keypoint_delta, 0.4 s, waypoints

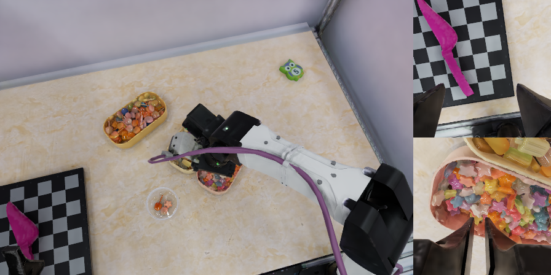R 47 677 181, -18 98 2, 20 1 98, 12. L -350 544 -39, -5 78 62, 100 -1 8, 85. Camera 740, 1 93 37, 100 -1 0

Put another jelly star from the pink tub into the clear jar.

R503483498497499487503499514 L500500500505500500496501500
